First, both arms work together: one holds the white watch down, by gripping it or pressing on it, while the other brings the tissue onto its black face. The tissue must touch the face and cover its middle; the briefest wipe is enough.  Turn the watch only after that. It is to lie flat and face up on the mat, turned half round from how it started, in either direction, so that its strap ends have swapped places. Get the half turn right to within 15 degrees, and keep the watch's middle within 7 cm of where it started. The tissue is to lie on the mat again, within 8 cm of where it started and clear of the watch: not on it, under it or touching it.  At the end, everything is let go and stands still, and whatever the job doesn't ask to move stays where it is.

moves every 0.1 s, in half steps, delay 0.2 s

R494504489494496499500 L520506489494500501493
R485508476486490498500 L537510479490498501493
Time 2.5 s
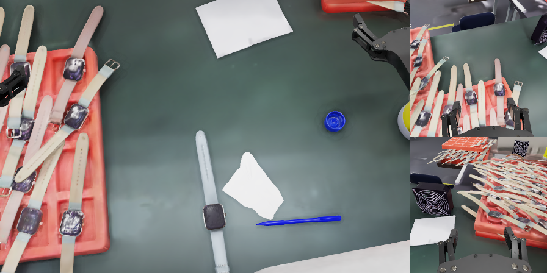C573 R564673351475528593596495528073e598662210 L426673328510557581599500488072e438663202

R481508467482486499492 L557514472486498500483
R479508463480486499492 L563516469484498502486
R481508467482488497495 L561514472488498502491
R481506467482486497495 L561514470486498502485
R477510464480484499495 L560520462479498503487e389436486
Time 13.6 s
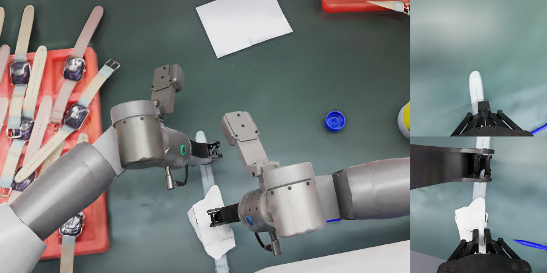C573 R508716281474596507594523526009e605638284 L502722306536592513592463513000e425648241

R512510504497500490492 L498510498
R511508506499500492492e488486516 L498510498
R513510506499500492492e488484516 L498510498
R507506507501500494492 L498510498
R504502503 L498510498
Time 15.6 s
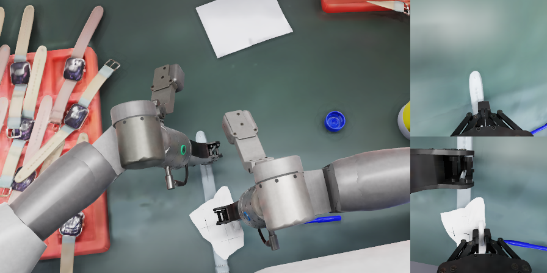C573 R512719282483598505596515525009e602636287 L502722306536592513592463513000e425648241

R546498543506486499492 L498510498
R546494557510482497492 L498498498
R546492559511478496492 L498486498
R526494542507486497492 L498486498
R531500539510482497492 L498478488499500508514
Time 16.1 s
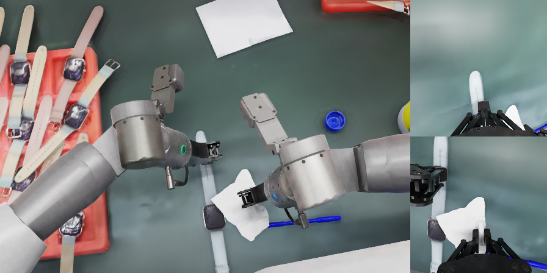C573 R523719292485598508591511539009e610630287 L503722305536593512592463514000e425648242

R537506540513472496492 L498470471496500514510
R544510543509482495492 L507478453493500519523
R538514544504492499492 L508492443492500525516
R524510528 L512496461494502513511
R511504510 L511496465494502511519e502486525
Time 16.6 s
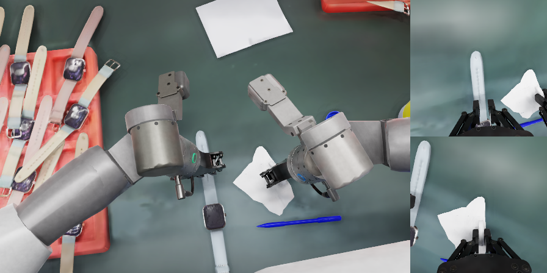C573 R532720303485598514584505553009e615624287 L502718297521597508596478517022e425647244

R500500500 L502500462493500517517e501476536
L503498462495502518511
L501498480499502510500
L500496484499502508517
L501498482497500510517e500466538
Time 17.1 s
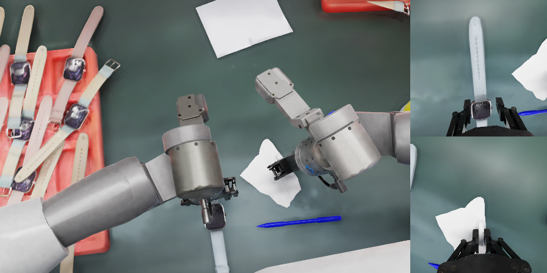C573 R533721304486598514585505553009e616623287 L504718288510599504598489517040e427644250

L502498484499502510511
L500498488499502508500
L500498486497502506500
L500498488499500506500
L500498486499500506500
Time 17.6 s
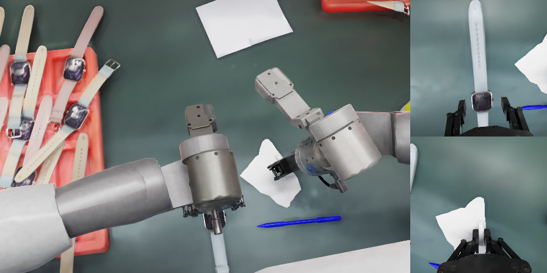C573 R533721304486598514584505553009e616623287 L504718284504600501599496517056e428638257

L500498488499502506500
L501498496
hold
hold
hold
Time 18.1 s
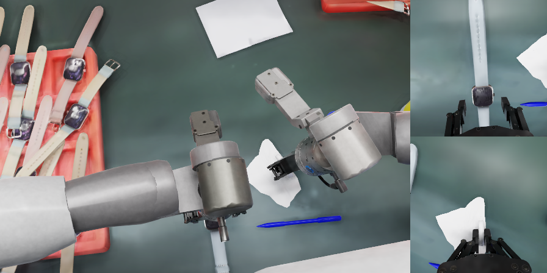C573 R533721304486598514584505553009e616623287 L504718281500600500599500516056e429635261

hold
R500500500500500500524 L500508500
R500498500500500500524 L500516500
R500498500500500500518 L500522500
L500524498
L500516498500500500460
L500506498500500500460e501494506
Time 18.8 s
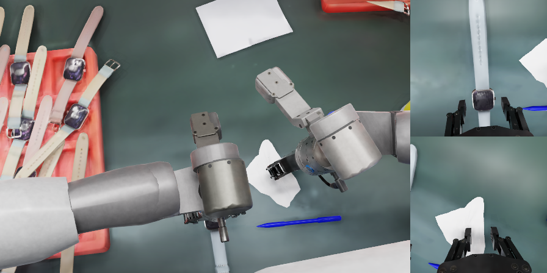C573 R533721304486598514584505553031e616623287 L504721282500600500599500517056e430636261

L500500500500500500460e501492506
L500500502500500500465
L502500502500500500465
L502500500500500500465
R504476501 L499490506500504500490
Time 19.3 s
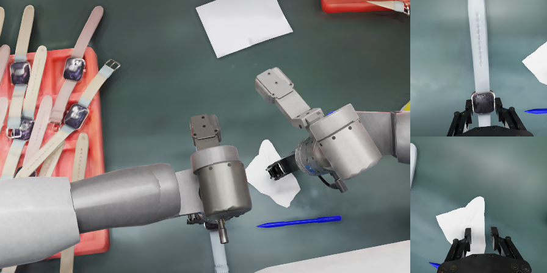C573 R533721304486598514584505553031e618622287 L504722281500600500599500517035e430635262

R508450501 L496480512500508500490
R518438517506500503500 L493472519500514500490
R531438525507500505500 L491472521500518500490
R536440528509502505500 L489472523502520500490
R520464517505502505500 L492482515502512500490
R523472520507500505500 L494486513500512500490e496472516
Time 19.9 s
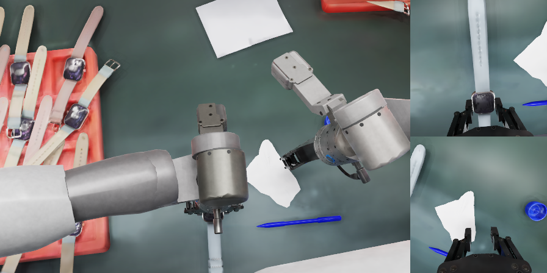C573 R539707307484597517585505553031e625616284 L503716285500600500600500502035e429631264

R538464530511500508500 L492484515500518500490e497466518
R549456537513502508500 L489480523502522500490
R531474523507500505500 L494488513500512500490
R527476520507500505500e529490466 L494490513500510502490
R529472522507500507500e532488462 L494488511500514500490
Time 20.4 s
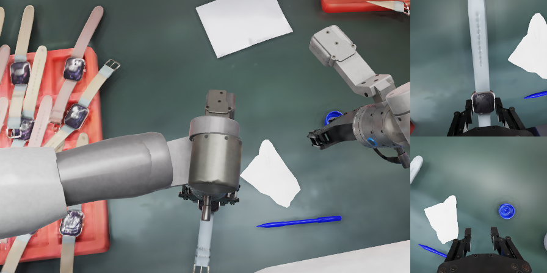C573 R548699314479594525585505553031e635609276 L502713288500600500599499489035e428625267

R533476521507502505500 L494488513502514500490e500474512
R526480516506502503500 L494490511502510500490e499476510
R518484513503500505500 L495492509500508502490
R514486514505500505500 L499494506500508500490
R509492507 L499496504
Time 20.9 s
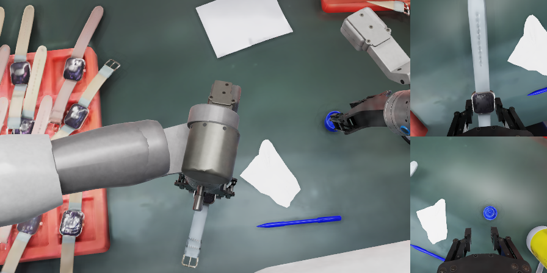C573 R554694318475592530584505553031e640606269 L500710290500600500598500479035e428622268

L497494506500506500490
L497490510500510500490
L496488514500510500490
L496488512500512500490
L496488512500512500490
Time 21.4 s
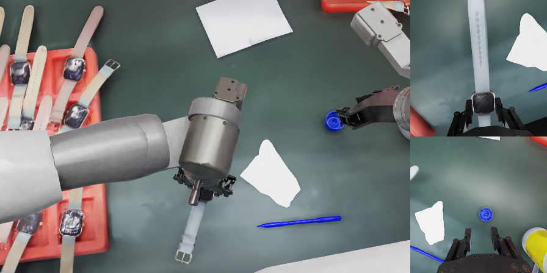C573 R555692319474591532584505553031e642605267 L500708292500600500596500471035e428621269

L499490510502508500490e499478508
L499494508e499482506
hold
hold
hold
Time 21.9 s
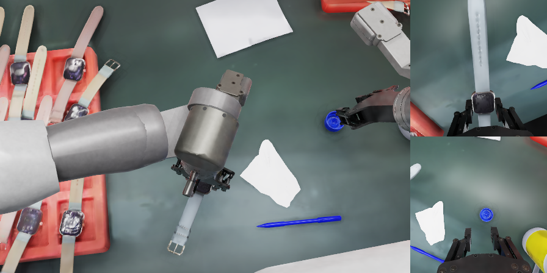C573 R555692319474591532584506553031e642605267 L499707293500600501594501465035e429618270

L500500498498542500490
L500500498498582500490
L498500502500592500490
L500500500500592500490e510466518
L503500496498592500490e521414535
L494498499499606504490e543364549
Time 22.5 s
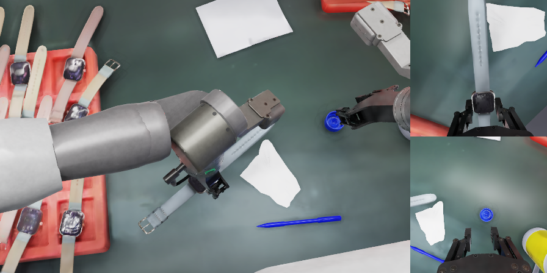C573 R555692319474591532584506553031e642605267 L500707293501600500557499418035e430614272

L484498498499622506490e562340549
L477498495499640508490e573334543
L463496491500654514490e574346531
L451498487499658518490e568374518
L447498486499650520490e551408507
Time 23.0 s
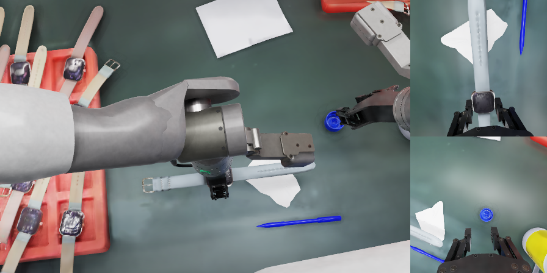C573 R555692319474591532584506553031e642605267 L506707295508600503491504400035e438596278

L455498491500634516490e532442503
L474498498501612508490
L492500499501596504490
L496530499502562502490e493532505
L496560499500530500490e479576507
